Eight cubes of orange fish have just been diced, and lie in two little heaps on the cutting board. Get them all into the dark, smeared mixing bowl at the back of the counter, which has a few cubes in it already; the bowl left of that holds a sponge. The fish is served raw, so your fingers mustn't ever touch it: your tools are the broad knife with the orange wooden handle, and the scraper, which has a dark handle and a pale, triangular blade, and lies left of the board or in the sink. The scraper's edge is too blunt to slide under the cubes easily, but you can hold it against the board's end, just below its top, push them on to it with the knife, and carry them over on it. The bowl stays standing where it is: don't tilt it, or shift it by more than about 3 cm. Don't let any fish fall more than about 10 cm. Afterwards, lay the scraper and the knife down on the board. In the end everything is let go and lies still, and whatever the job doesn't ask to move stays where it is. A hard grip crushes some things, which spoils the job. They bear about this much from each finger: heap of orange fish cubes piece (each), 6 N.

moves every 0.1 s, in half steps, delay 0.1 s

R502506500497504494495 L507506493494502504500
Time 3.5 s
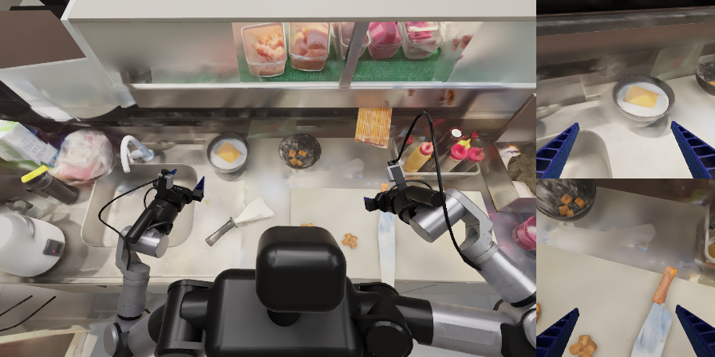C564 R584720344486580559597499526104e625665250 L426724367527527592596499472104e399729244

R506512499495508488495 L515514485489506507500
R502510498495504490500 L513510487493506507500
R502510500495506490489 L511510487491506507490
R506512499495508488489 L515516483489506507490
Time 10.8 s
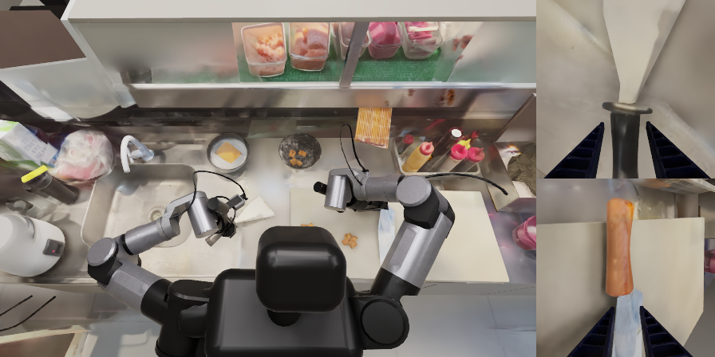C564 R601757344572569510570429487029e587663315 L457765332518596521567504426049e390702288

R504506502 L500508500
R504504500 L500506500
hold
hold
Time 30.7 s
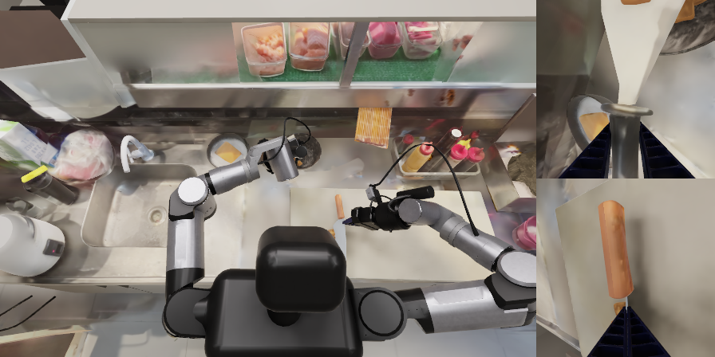C564 R559754331445580523581558491003e623660268 L489741393482583553540556427030e448681324

R470498501 L501486512503508512490
R468498499 L499484514503506512490
R472500498 L501486512501506512490
R472500500 L501484512501506512490
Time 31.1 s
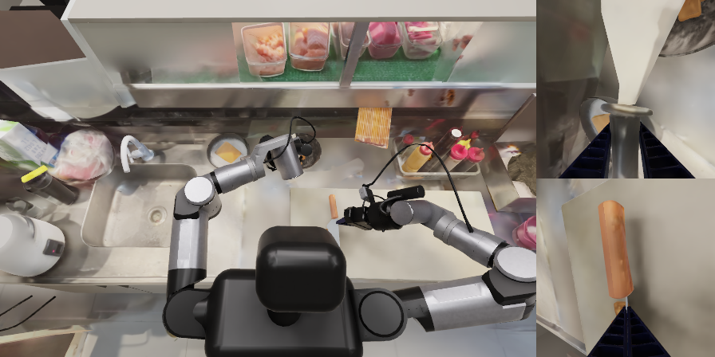C564 R554754331445580523581558491003e622660271 L489738396479581555531559426030e452680324

R470498501 L499484512501506512490
R472498498 L499484512501506512490
R474500498 L499486510501506510490
R482500500 L499490508503504506490e508484497
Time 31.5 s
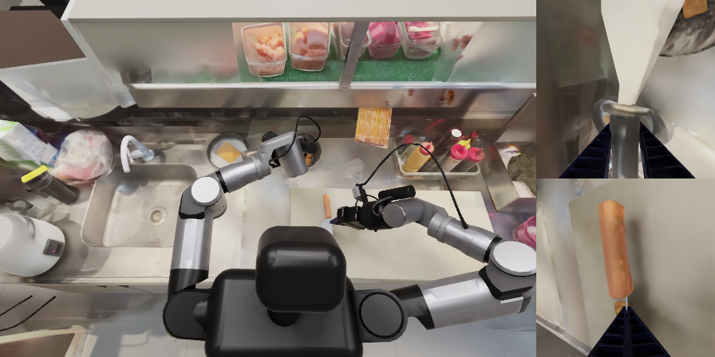C564 R548753331445580523581558491003e621660274 L490736398475579557523562425030e456678324

R484500499 L499492508503504506490e508484497
R484500499 L497490508501504508490
R482500498 L499492506501504508490
R484500499 L501492506501504506490
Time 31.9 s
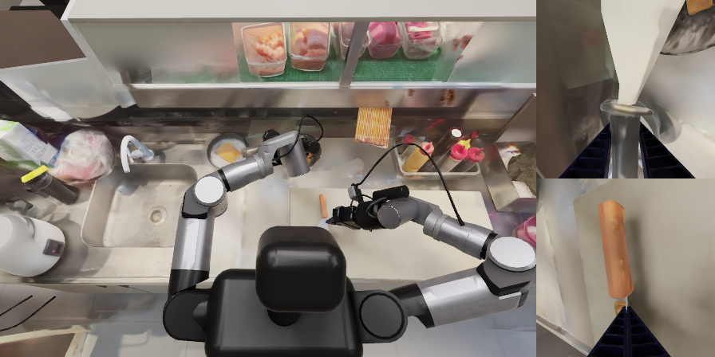C564 R544753331445580523581558491003e620660276 L490734399474577558517563424030e459676323

R484500499 L501492506501502506490
R486500499 L501492506501502506490
R488500497 L499494506501502506490
R490500499 L497494506502502504490
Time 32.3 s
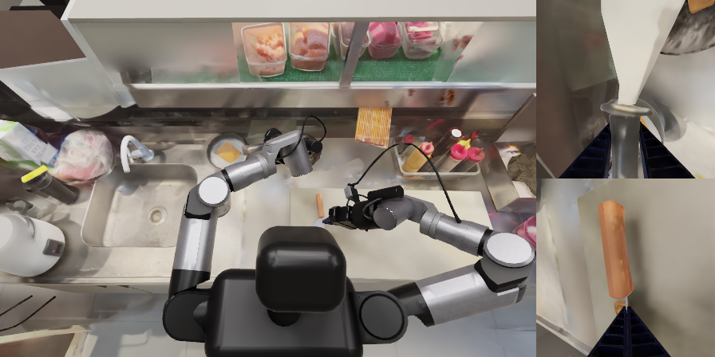C564 R542753331445580523581558491003e620660278 L491733400472576559513564424030e460676323

R494500499 L498496502
R494500499 L498496502
R492500499 L498496504500502502490
R492500499 L498494504
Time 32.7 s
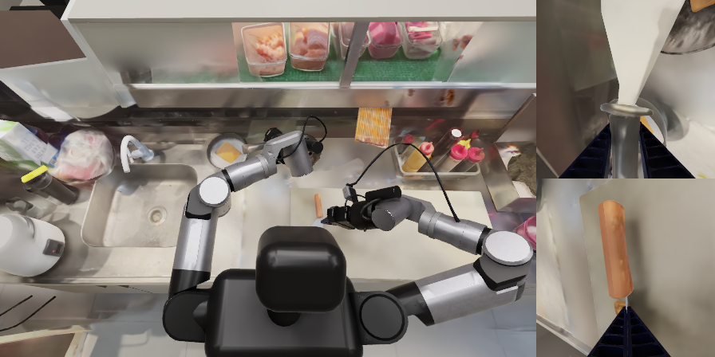C564 R541753331445580523581558491003e619660279 L491732401472575560512564424030e461675323

R492500499 L498496504500502504490
R492502499 L498496504
R490500499 L500496504500502504490
R492500499 L500496504
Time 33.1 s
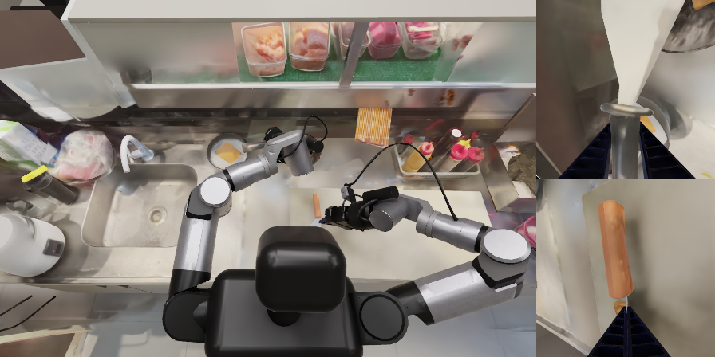C564 R539753331445580523581558491003e619660280 L491731401471575560510564424030e461675323

R492500499 L500496504
R492500499 L498496504500502504490
R490500499 L498496504
R492500499 L498496504
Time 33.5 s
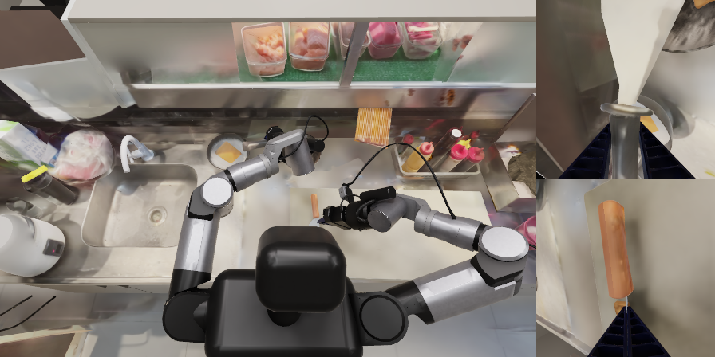C564 R537753331445580523581558491003e618660281 L491731402470574560508565424030e462675322

R496500498 L498496504
hold
hold
hold
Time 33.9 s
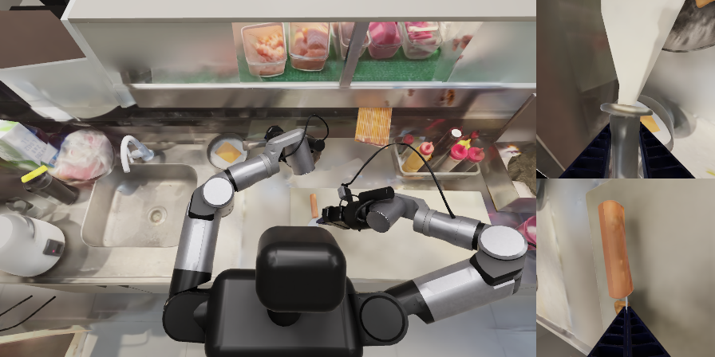C564 R537753331445580523581558491003e618659282 L491731402470574560507565424030e462675322

L497504492499496494490
L497510484499492486490
L496518474496486478490
L495522468496484474490
L495524466496484472490
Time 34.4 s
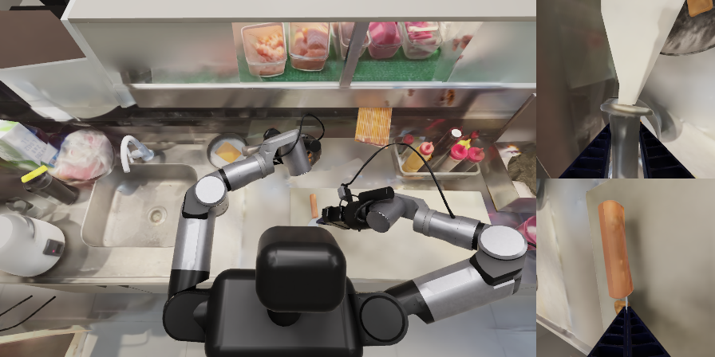C564 R537753331445580523581558492003e618659282 L491733399475578558521562425030e457675323

L495526464495482470490
L497526462495482470490
L497526462495482470490
L497524464495482470490
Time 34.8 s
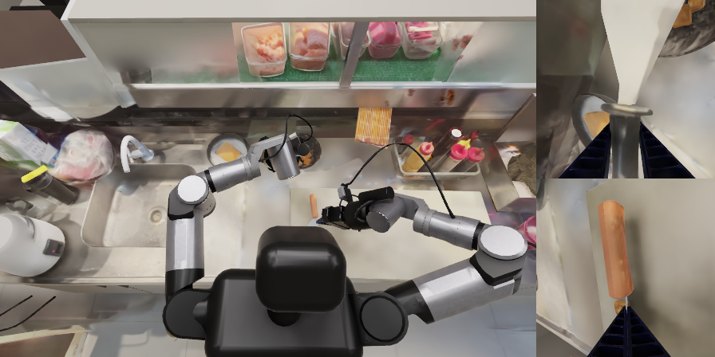C564 R537753331445580523581558492003e618659282 L490738392485583553544554428030e447678324

L497524464495484468490
L497524464493484470490
L495524466494486472490
L494518472494496476490
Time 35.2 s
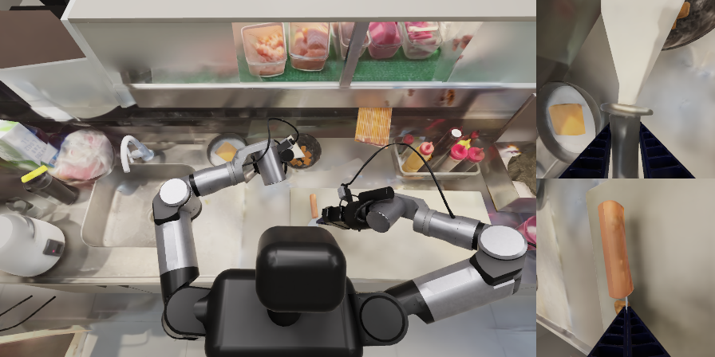C564 R537753331445580523581558491003e618659282 L489743385497587549563540433030e435681323

L488516475492504481490
L484510481489514485490
L481506488487524491490
L475500494489528493490
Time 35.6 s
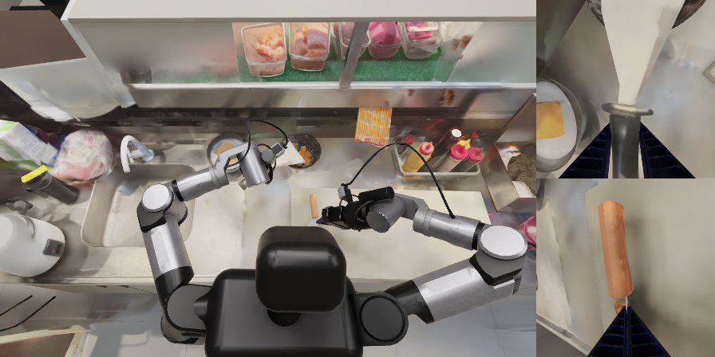C564 R537753331445580523581558491003e618659282 L486746380511590542562527426030e425684320

L475500494490530495490
L474500496488530495490
L476500496488530495490
L472500498490530495490
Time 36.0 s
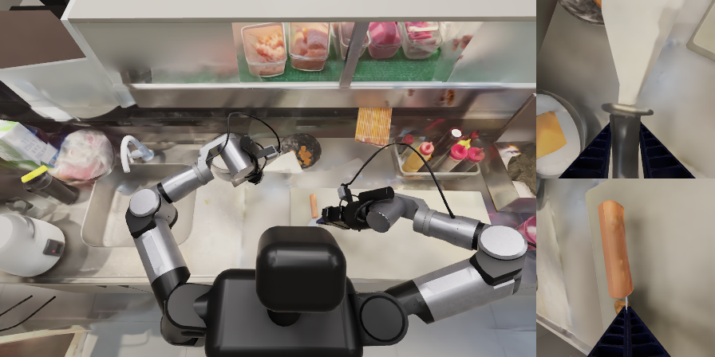C564 R537753331445580523581558491003e618659282 L482746378523593530543518411030e418684318

L474500498490530495490
L474502496488530495490
L471502492488528495490
L476506476490522495490
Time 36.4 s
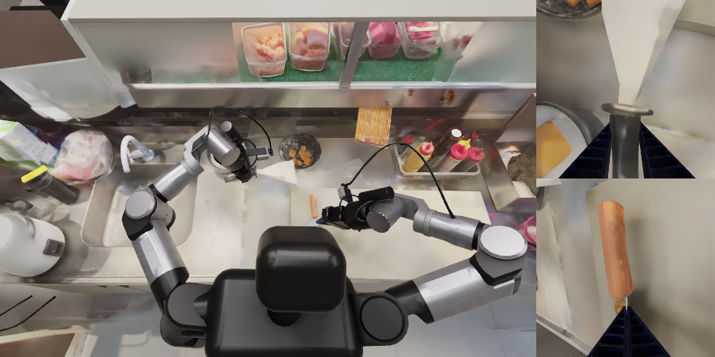C564 R537753331445580523581558491003e618659282 L477746377531594515520509402030e416685316

L479510462492518497490
L483516443494512499490
L488520435496506498490
L495518442
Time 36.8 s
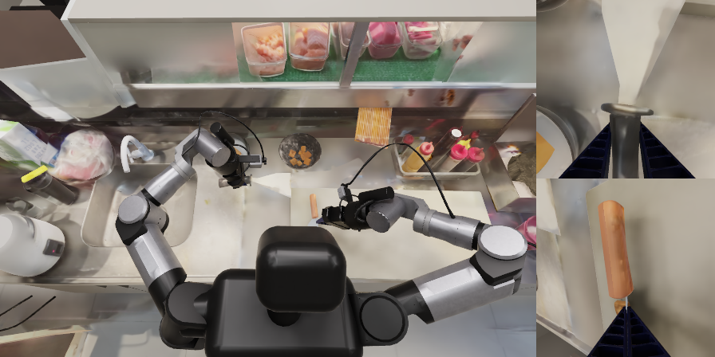C564 R537753331445580523581558491003e618659282 L472749368534594507509504400030e411686313

L497516442
L496516434
L494520428
L494520430e461512461
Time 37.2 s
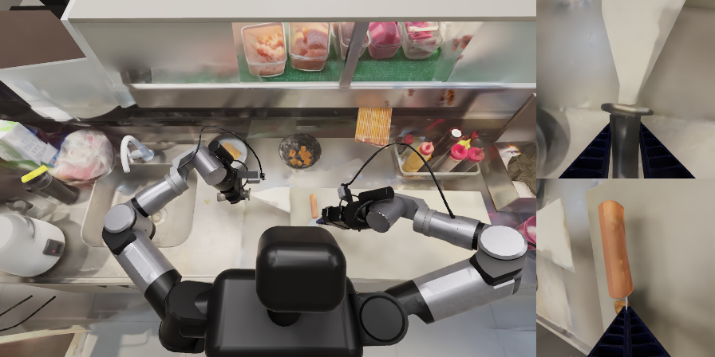C564 R537753331445580523581558491003e618659282 L471753355534594506508503400030e403687307

L494520430e463512461
L494520428500500498490
L494520428
L494518430
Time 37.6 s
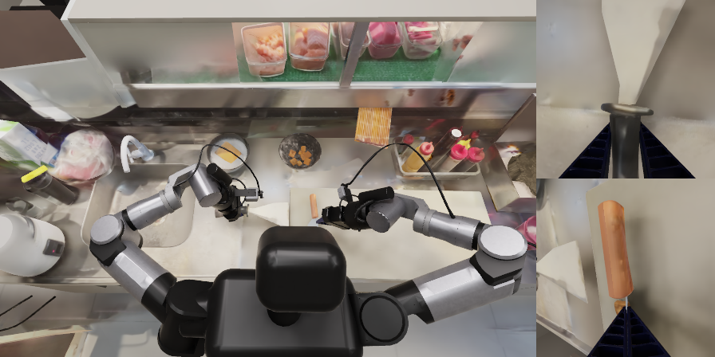C564 R537753331445580523581558491003e618659282 L470757341535594506509503400030e395688300

L497516438
L499512460
L499510468
L499510468500498498490
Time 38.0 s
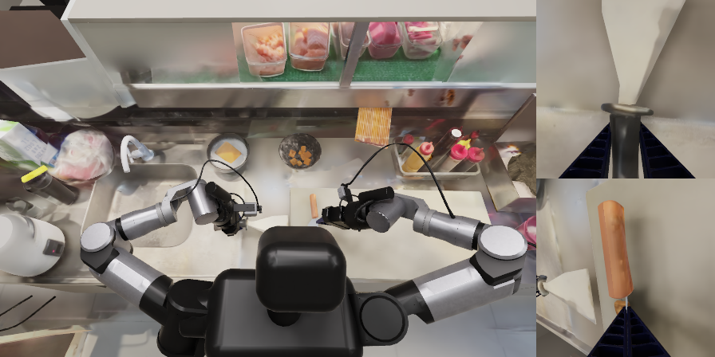C564 R537753331445580523581558491003e618659282 L469760331535593506508504400030e391687294

L499510468
L498510474
L498508480
L501506484
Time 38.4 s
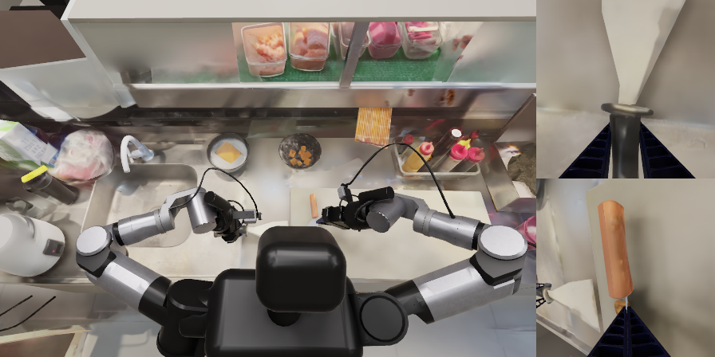C564 R537753331445580523581558491003e618659282 L469762326536593507509504400030e389686292

L505506486
L507506485
L505506488
L505504494
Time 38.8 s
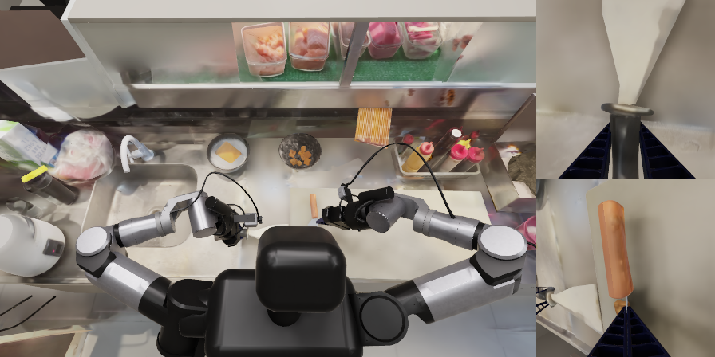C564 R537753331445580523581558491003e618659282 L470763323536593507509504400030e389687291

L508504495
L506504496
hold
hold
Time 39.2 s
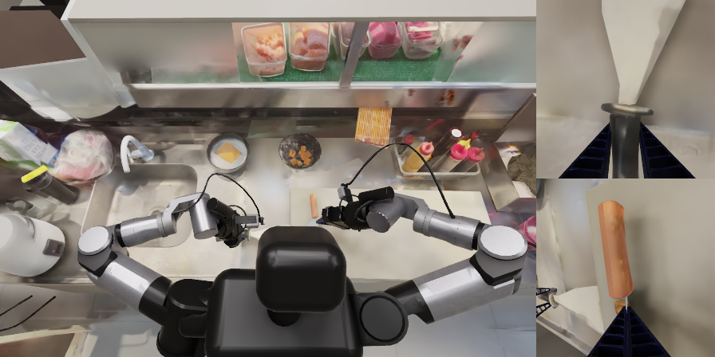C564 R537753331445580523581558491003e618659282 L471763323536593507509503400030e389688292

hold
R488500501
R476500500502500500498 L500500500
R480500500
R482500498
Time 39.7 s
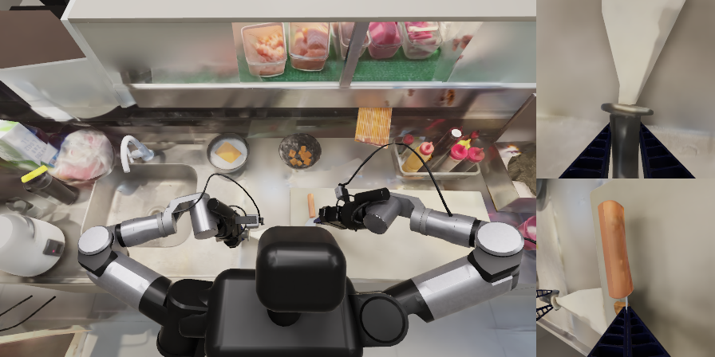C564 R534753332445580524581558492003e617659284 L471763323536593506509503400030e390688292

R478500500 L502500500
R472500498 L502500500500500502490
R484500499
R486500499
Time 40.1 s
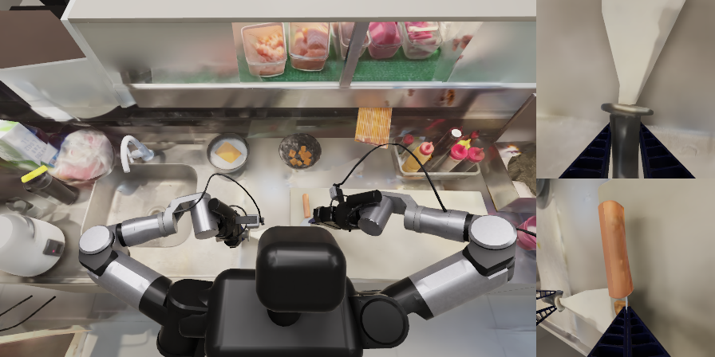C564 R529753331445580524581558492003e614658288 L471763323535593506509503400030e390688292

R484500499
R480500500
R482500500502500502498
R488500499
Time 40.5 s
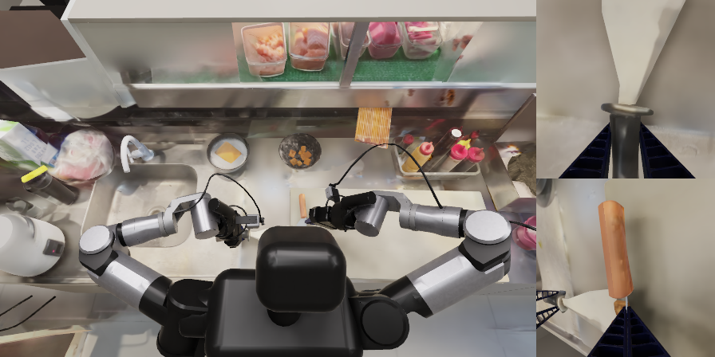C564 R526753332445580524581559492003e612658290 L471763323535593506509503400030e390688292

R490500499
R490500499
R488500501
R488500499
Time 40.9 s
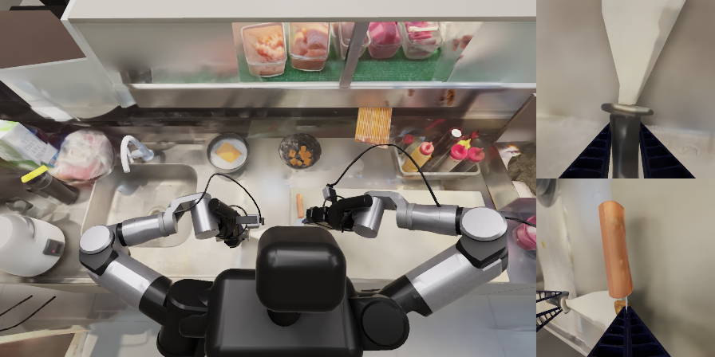C564 R524753332444579525580559492003e611657292 L471763323535593506509504400030e390688293

R490500501
R492500501
R492500501
R492498501
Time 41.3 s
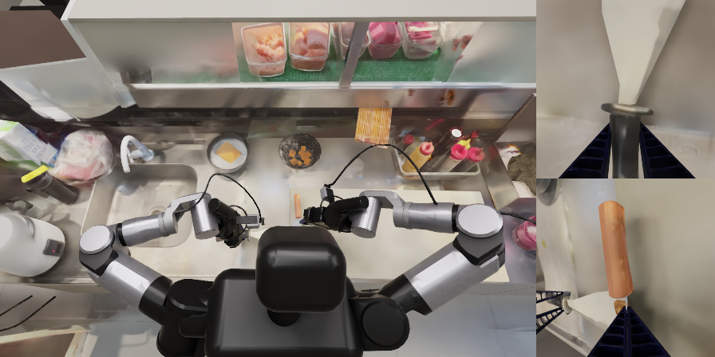C564 R522754331444579524580559492003e610657294 L471763323535593506509504400030e390688293

R492498501
R490498501
R490498501
R490498501
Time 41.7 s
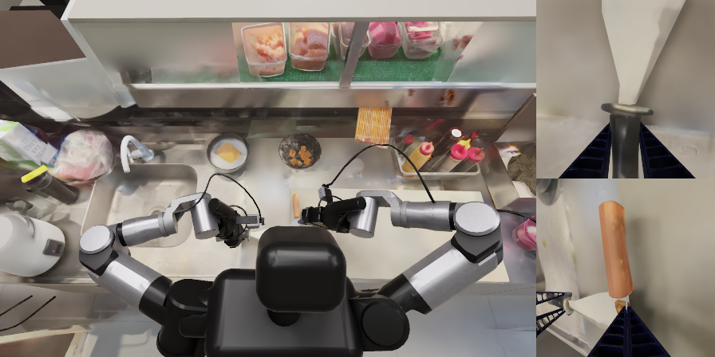C564 R520754332444579525580559492003e609657295 L471763323535593506509503400030e390688293

R492498501
R490498501
R490498501
R492498501
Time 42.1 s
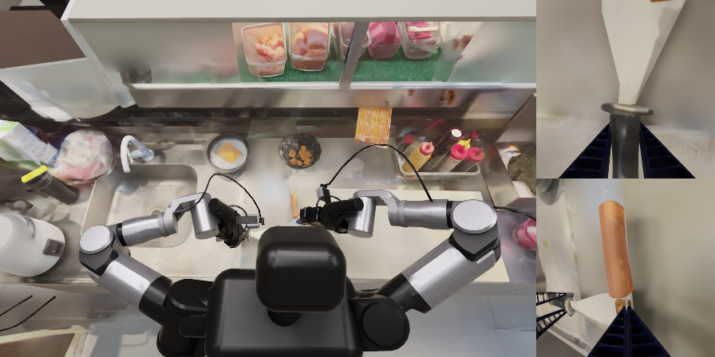C564 R519754332444579525580559492003e608657296 L471763323535593506509503400030e390688293

R494500501
R498500500
hold
hold
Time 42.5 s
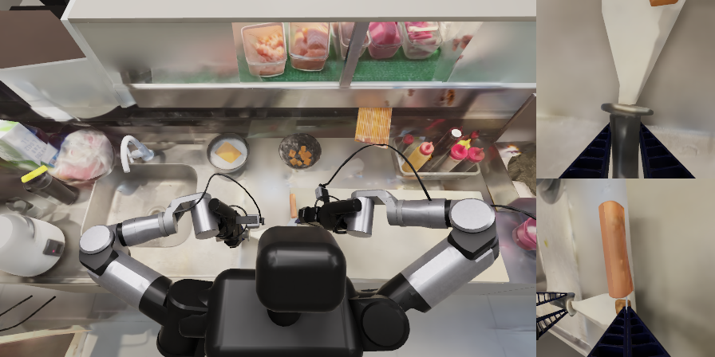C564 R518754332444579525581559492003e607657297 L471763323535593506509503400030e390688292

hold
R508492499500502500498 L494500501
R518484500 L490500503
R526488502502504500498 L486498505
R530494501502508500498 L485494509500498498490
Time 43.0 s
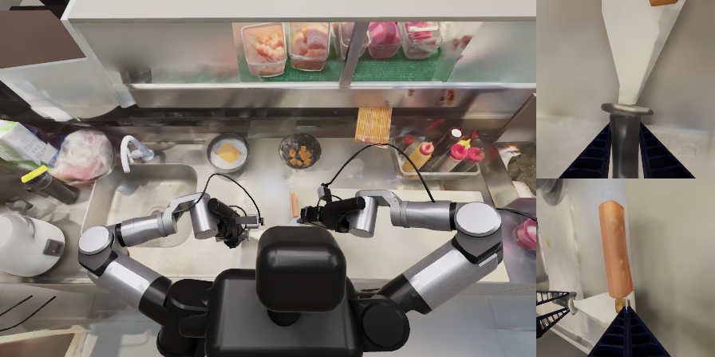C564 R520751332444579525580559492003e609656294 L471763322536593506508503400030e389688292

R530496499500508502498 L485492511
R526498500500508502498 L485494511
R526500500500508502498 L489492515500498498490
R526500500500508502498 L492490519502498496490
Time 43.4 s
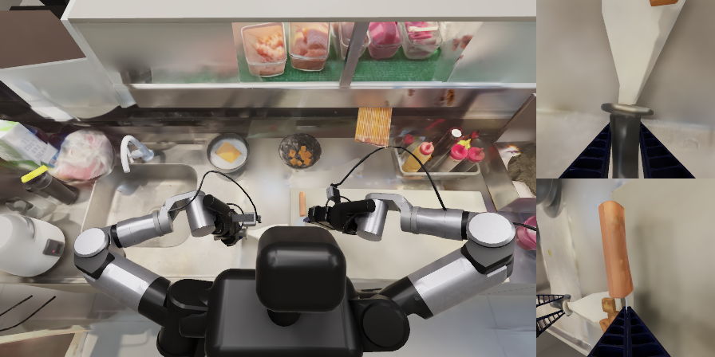C564 R526750332445578529579560488003e613656288 L469762324538593506509503400030e388686290

R528498502500510502498 L490488523
R528498500500508502498 L490488519500496498490
R530500499500508502498 L492488523500494498490
R530500499500510502498 L494488527502494498490
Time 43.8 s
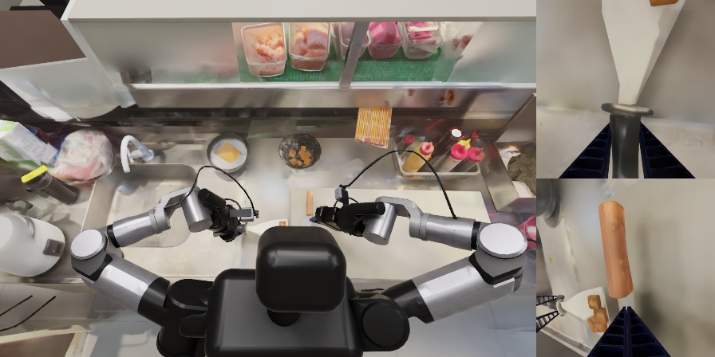C564 R532750332446577534577562483003e617657281 L469759328540591507511502401030e388685290

R528500500500510502498 L498488528502494498490
R528500500500508502498 L498488526502492500490
R528500500502508502498 L498492526502492500490
R530500501500510502498 L500494528502492500490
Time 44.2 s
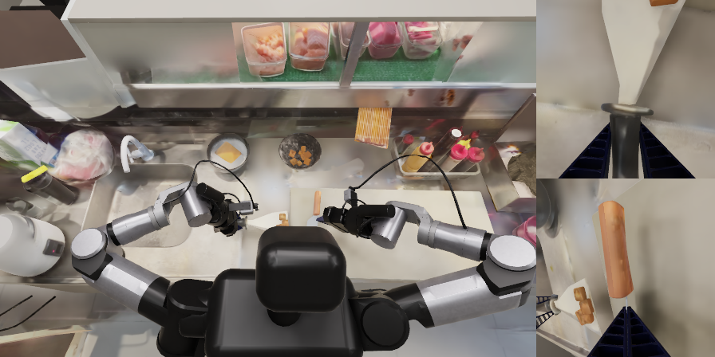C564 R538750333447576538575563479003e620658274 L470757332542590509516503401030e389685291

R530500499500508502498 L501494530502490502490
R530500501500508502498 L498492528502490502490
R530502501500510502498 L498494526502490502490
R532502503500510500498 L498494528502490502490
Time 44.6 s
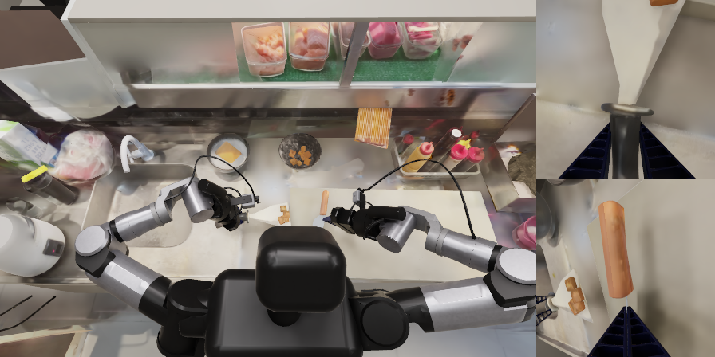C564 R543749333448575541572564475003e622659269 L471755337541590513521504402030e390685293

R530504501500508500498 L500494528502492502490
R530504499500508502498 L498494526500492502490
R532504501500510502498 L498496526500490502490
R532504503500510502498 L498496526502490500490
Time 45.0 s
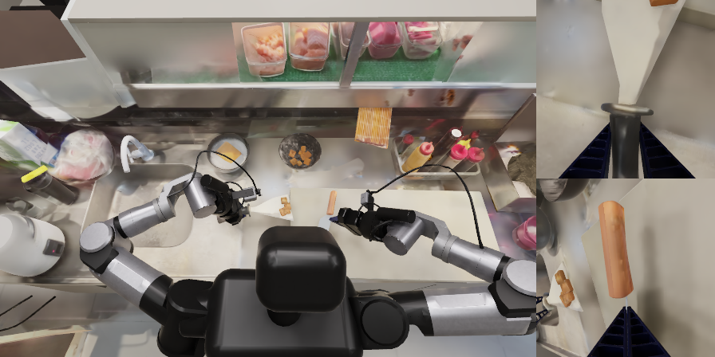C564 R549749333449574544570565471003e624660263 L472754342541590516527505404030e392686295

R532502501500508502498 L498496526502490500490
R532502501500508502498 L500494528500490502490
R532504501500510500498 L500494528500490502490
R532506501500510500498 L498494528502490502490
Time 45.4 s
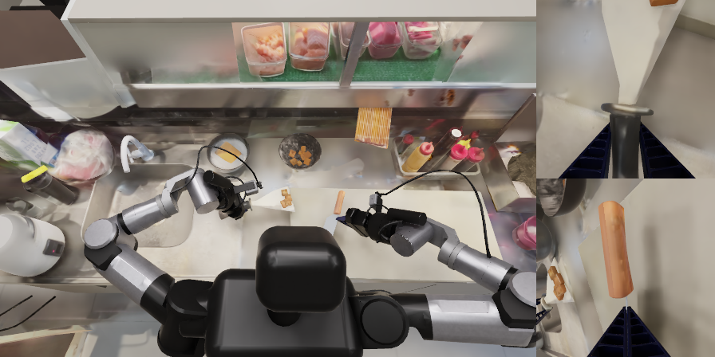C564 R555750333451573548567567468003e624661257 L473753347540590519534505406030e394687298

R530504501500508502498 L496496526502490502490
R532504501500508502498 L498496526502492502490
R532502503502510502498 L498496526500490502490
R532502503500510502498 L500496526500490502490
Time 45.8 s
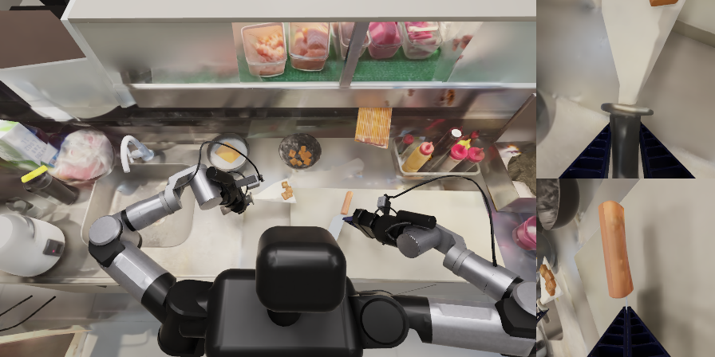C564 R561750333453572551565568464003e625662252 L475751352539589523539506408030e396688300

R532502501500508502498 L500496528502490504490e513512513
R532502501500508502498 L498496526502490504490e513512513
R530504501500508502498 L500494526502490502490
R530504501500508500498 L500496528504490504490
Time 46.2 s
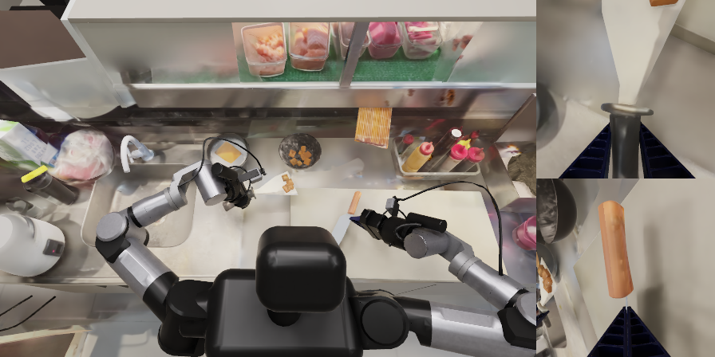C564 R567750334455571554561569461003e625664247 L476750357536589526545508411030e399689304

R532504501500510500498 L502496528504490506490
R532502501500508502498 L502498524503492506490
R532504499500508502498 L502498526503492506490
R532502501500510502498 L502500526503490506490
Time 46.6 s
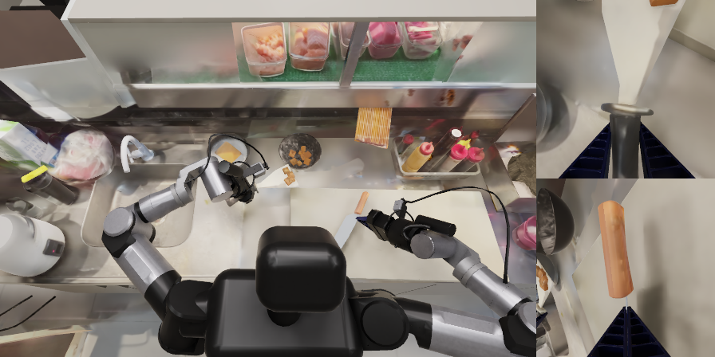C564 R573751334457570557558570458003e625665243 L478749362533589531550511414030e403690307

R530502501500508502498 L502498526504490506490
R530502501500508502498 L502498526505490508490
R530504501500508502498 L502500526503490508490
R530504501500508502498 L504500526503490508490
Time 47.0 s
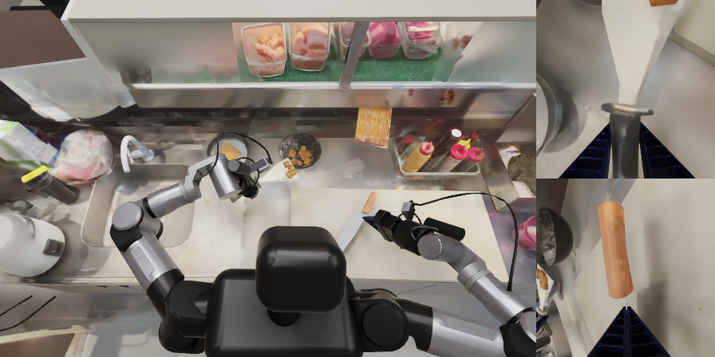C564 R579751334460569560554571455003e624667239 L480749367527590535555515418030e408690311

R530502501500508502498 L502498526505490508490
R530502499500508502498 L504498526504490506490
R530502499502508502498 L502500526503490508490
R532504501500508502498 L500500526503490508490
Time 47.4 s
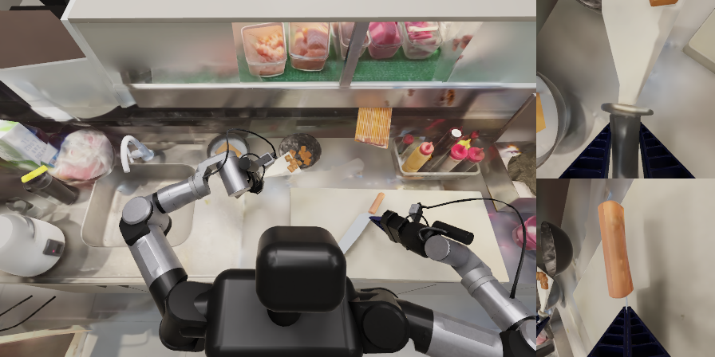C564 R585751335462568563551572453003e624670236 L483749372521590539560520422030e413690314

R530504501500510502498 L502498526505490508490
R530502501500508502498 L500498526505490508490
R530502499500508502498 L502498526505490508490
R532502501500508502498 L500498526505490508490
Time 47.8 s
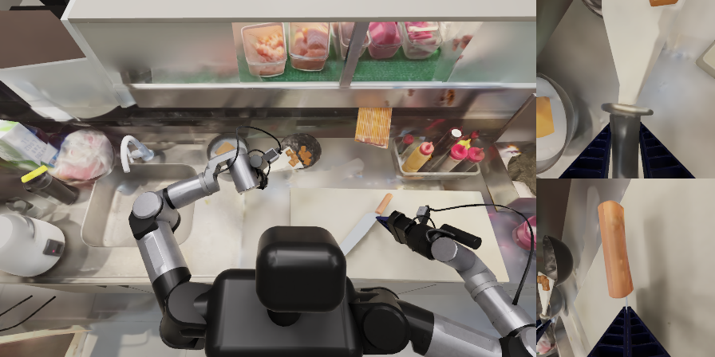C564 R592751335465567566546573450003e623672232 L485748378514589543564525427030e420690318

R530504501500508502498 L502498524503492508490
R528502502500508502498 L498498524503492508490
R522506500500506502498 L496496528505494510490
R518510498500504500498 L497494530505496514490
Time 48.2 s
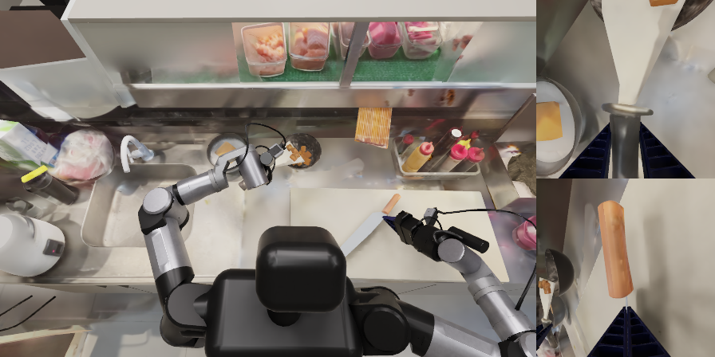C564 R597752335468566568543574448003e623674231 L487748381509588546565529430030e426689320

R514510499500504500498 L496494526505498514490
R508510499 L494492527505502516490
R504512500 L490492529506506520490
R502510500 L492492521505504514490
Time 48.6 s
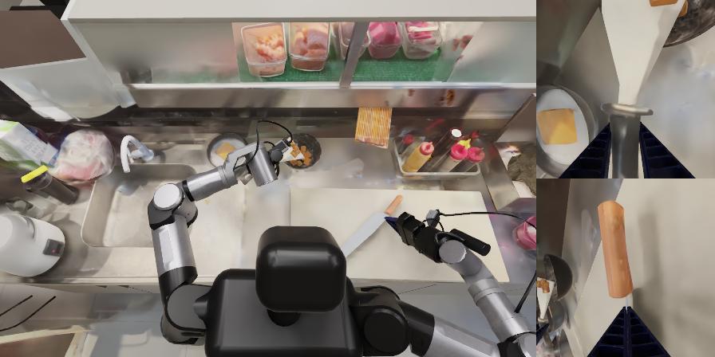C564 R599754335469566569542574448003e623675230 L488746387502587549561538430030e432687322

R502504502500500500514 L488492519505506516490
R502502502500500500507 L486490525506510522490
L492492519503506516490
R500504498500500500505 L490492519505504516490
